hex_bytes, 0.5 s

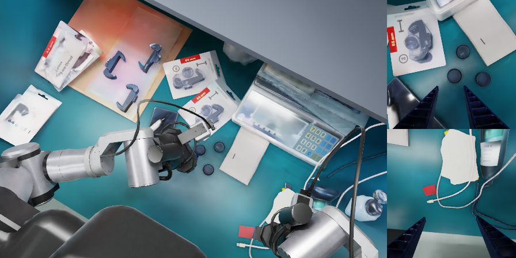R 206 954 -38, 0 100 0, 94 0 -35, 89. L -3 1041 213, 43 87 26, 50 1 -87, 45. Camera 1092, 0 97 25, 100 0 0

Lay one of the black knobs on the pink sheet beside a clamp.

80080080080080080021B80283085B7DA8088238D6
